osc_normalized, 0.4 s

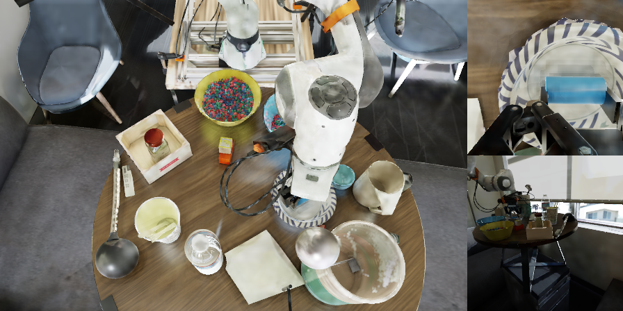R 664 131 28, 9 6 -99, -49 87 0, 60. Camera 900 -31 719, -45 0 -89, 1 100 0

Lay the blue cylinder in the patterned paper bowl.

[0.003, 0.001, 0.003, 0.000, 0.000, 0.000, 0.55]
